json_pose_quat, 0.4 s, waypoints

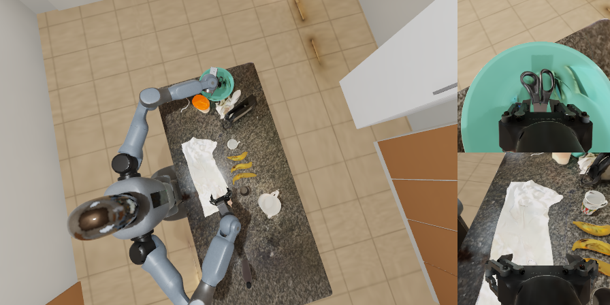R 385 -66 181, -9 54 -83, 99 15 0, 99. L 585 684 64, 21 39 -90, 86 -51 -2, 36. Camera 476 8 1329, 3 12 -99, 96 -29 0
{"right": {"position": [0.385, -0.066, 0.181], "rotation": [0.219, -0.625, -0.726, -0.186], "gripper": 0.099}, "left": {"position": [0.585, 0.684, 0.064], "rotation": [0.122, -0.846, -0.482, -0.192], "gripper": 0.036}}

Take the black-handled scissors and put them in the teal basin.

{"right": {"rotation": [0.218, -0.625, -0.726, -0.186], "gripper": 0.101}, "left": {"position": [0.584, 0.686, 0.045], "rotation": [0.126, -0.846, -0.482, -0.191], "gripper": 0.000}}
